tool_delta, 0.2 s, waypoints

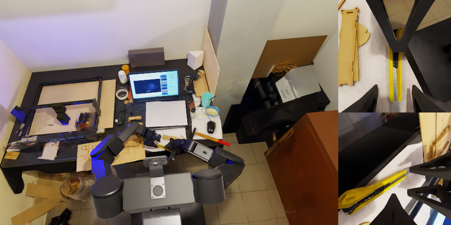R -55 1289 525, -70 68 23, -65 -73 21, 0. L -113 1297 547, 59 79 -19, -31 0 -95, 43. Camera 1335, -2 85 52, 100 3 0

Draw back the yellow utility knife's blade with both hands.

R500499502500499500501 L499500502500501500500
